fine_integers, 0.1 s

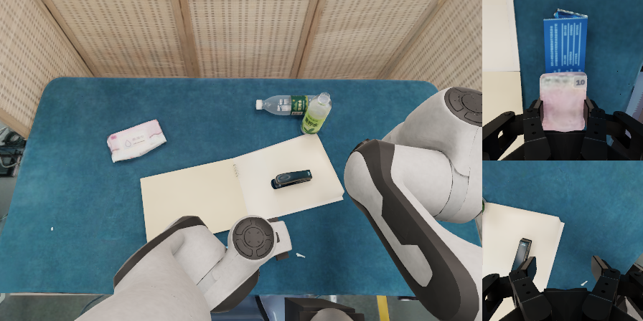R 361 -289 235, 0 0 -100, -84 -54 0, 68. L 210 -19 68, 1 0 -100, -96 -27 -1, 45. Camera 153 6 883, 36 -1 -93, 3 -100 2
36105,-28877,23451,27575,-15049,-21,6802,20974,-1932,6774,-24941,18954,-79,4456

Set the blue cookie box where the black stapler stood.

36105,-28877,23451,27576,-15057,-32,6818,20887,-2031,6487,-24843,19176,33,7356
